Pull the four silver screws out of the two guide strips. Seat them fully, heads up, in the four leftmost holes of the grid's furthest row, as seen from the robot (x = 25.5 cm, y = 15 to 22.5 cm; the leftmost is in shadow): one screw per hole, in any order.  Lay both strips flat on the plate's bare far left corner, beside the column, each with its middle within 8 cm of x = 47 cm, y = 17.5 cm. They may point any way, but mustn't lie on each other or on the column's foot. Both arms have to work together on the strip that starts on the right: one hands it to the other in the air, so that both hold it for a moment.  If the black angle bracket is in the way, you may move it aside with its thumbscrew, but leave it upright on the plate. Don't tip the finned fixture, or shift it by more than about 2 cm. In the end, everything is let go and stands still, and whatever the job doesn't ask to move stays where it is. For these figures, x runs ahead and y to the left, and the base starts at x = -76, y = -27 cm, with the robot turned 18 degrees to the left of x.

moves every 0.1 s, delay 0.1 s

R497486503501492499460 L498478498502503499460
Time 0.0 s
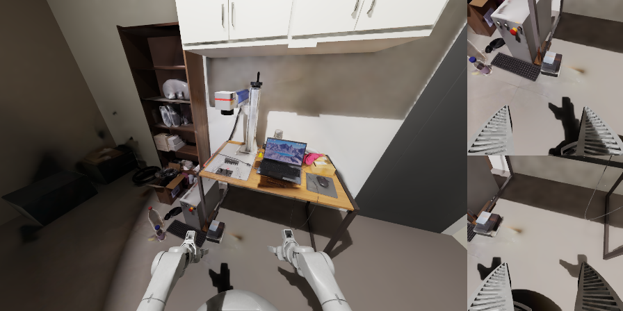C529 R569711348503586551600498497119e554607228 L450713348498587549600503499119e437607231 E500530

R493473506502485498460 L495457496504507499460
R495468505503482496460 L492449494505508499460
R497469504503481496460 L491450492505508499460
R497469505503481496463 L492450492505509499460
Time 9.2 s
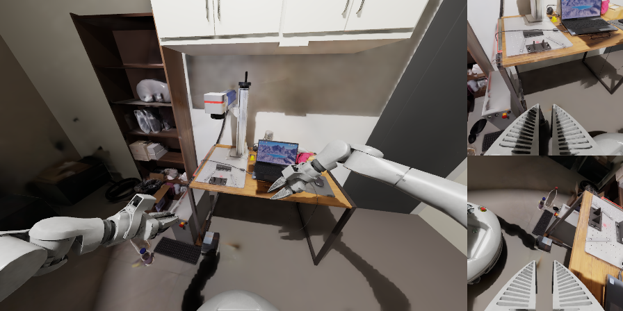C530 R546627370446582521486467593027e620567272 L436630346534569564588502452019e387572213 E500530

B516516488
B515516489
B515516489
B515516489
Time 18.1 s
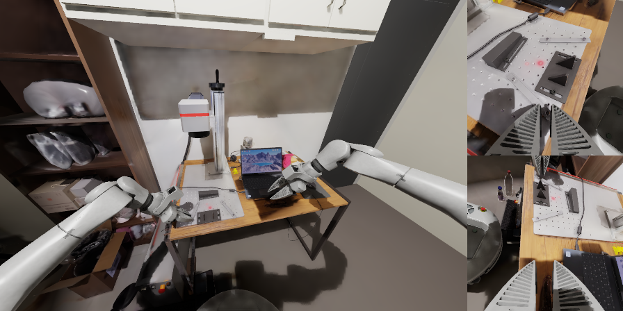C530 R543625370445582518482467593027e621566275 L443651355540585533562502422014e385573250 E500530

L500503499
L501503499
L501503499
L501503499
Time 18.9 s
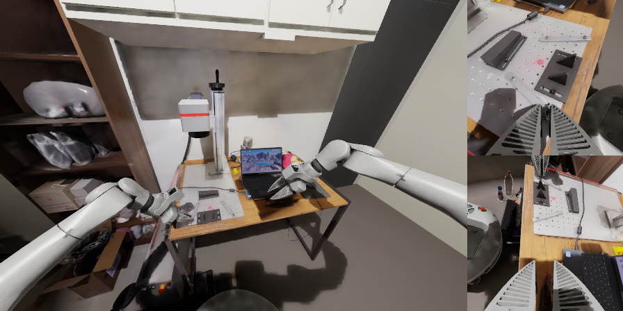C530 R543625370445582518482467593027e621566275 L443652355539586534562502421013e385572250 E500530

L501504500
L501504499
L501503499
L500503500
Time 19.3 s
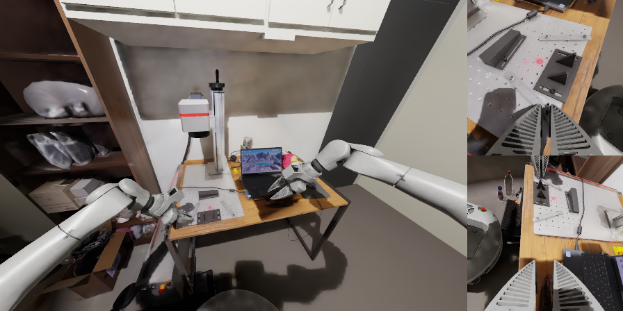C530 R543625370445582518482467593027e621566275 L443653355540586533562502421013e385572250 E500530

L500504500
L501504499
L501503499
L500504500
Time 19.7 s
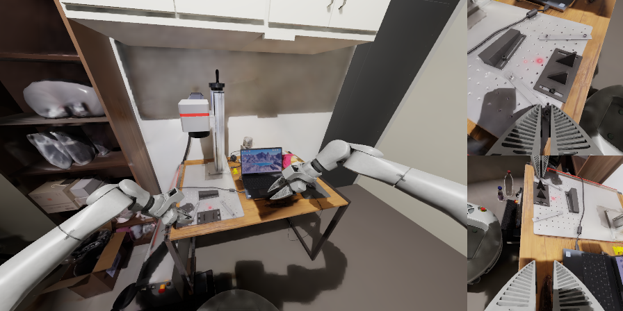C530 R543625370445582518482467593027e621566275 L443654355540585533562502422013e385572249 E500530

L500504500
L500504500
L500504500
L500504499
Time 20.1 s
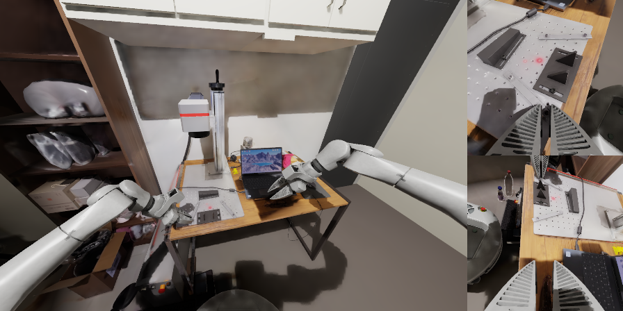C530 R543625370445582518482467593027e621566275 L443655355540585533562502421013e385572249 E500530

L500500500
hold
hold
hold
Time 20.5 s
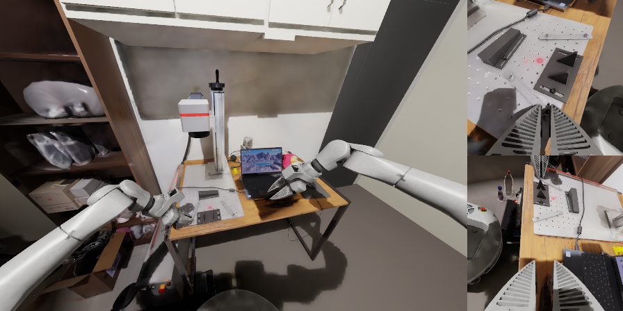C530 R543625370445582518482467593027e621566275 L443654356540585534562502422013e385573250 E500530

hold
L501501499
L500501499
L500501500
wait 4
L500500500
L500499500
L500499500500500499494
L500499500500500499494
hold
hold
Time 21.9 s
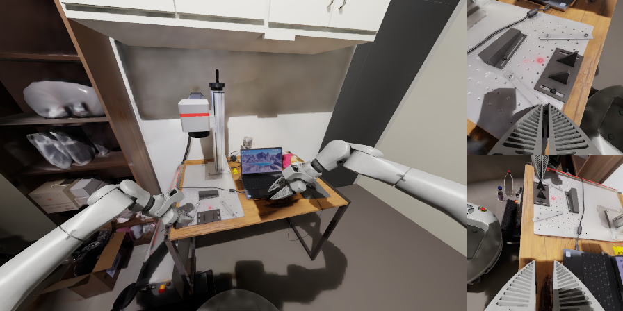C530 R543625370445582518482467593027e621566275 L443655356540585534562502422007e385572250 E500530

hold
L501497499500500500506
L501495499
L501493500
L501491500
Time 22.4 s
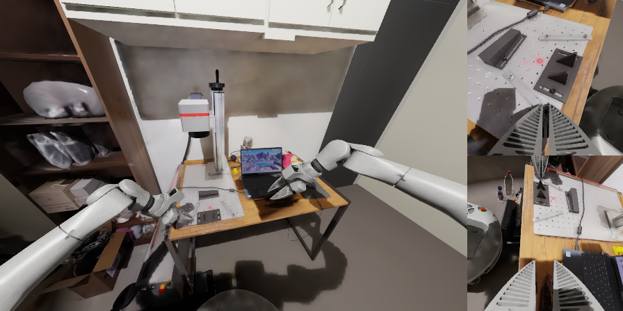C530 R543625370445582518482467593027e621566275 L443654355540585533562501422006e385572250 E500530

L501482500
L500475499
L500483500
L500494501
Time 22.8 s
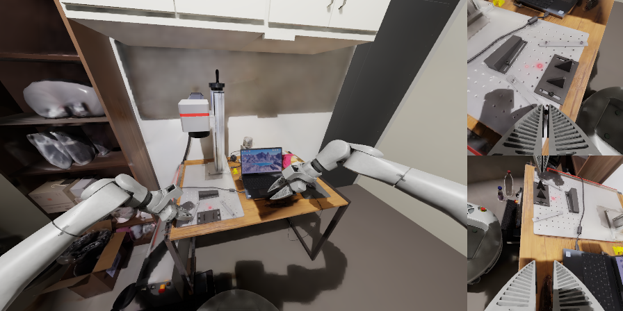C530 R543625370445582518482467593027e621566275 L443648355540585533562501422006e384570250 E500530

L501498500
L501498500
L501498500
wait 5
L497500506500499500500e501502502
L488500521502496499500e504506507
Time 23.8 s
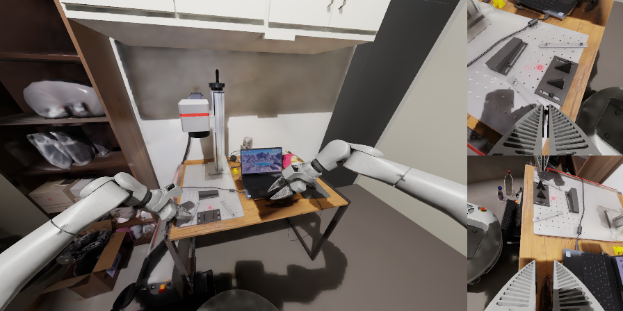C530 R543625370445582518482467593027e621566275 L443646355540585533562502422006e384570251 E500530

L475501540503491499500e508512513
L468501554504487499500e513516521
L468500562504486498500e517518527
L470502564504486498500e520517533
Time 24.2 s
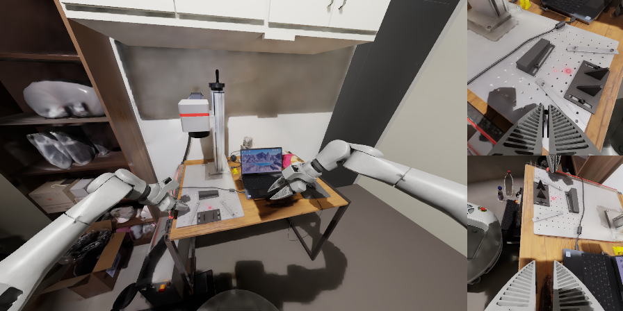C530 R543625370445582518482467593027e621566275 L433647371536584541572503431006e388574257 E500530

L477504561503488497500e523514537
L484505555501490498500e524510539
L494505547500492498500e524505539
L502503539500494498500e522502534
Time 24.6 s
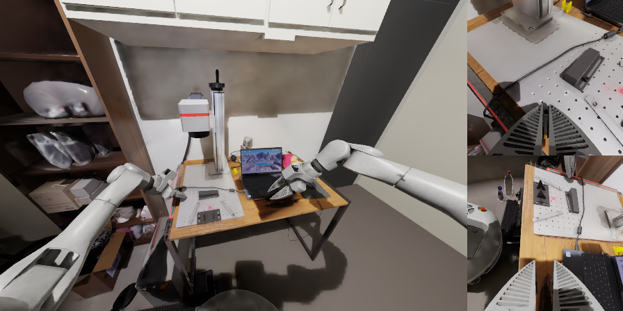C530 R543625370445582518482467593027e621566275 L423651395530582549583502445006e397579272 E500530

L504503529500497499500e518500527
L505501518e511499518
L503500508e505499508
L500501502
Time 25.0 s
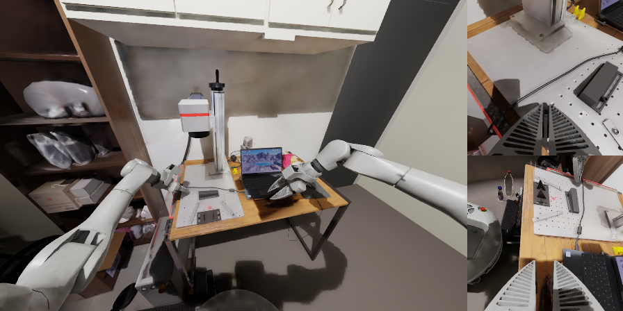C530 R543625370445582518482467593027e621566275 L424651403529582549585502447006e402580280 E500530

hold
L499502500
L499502500
L499502500
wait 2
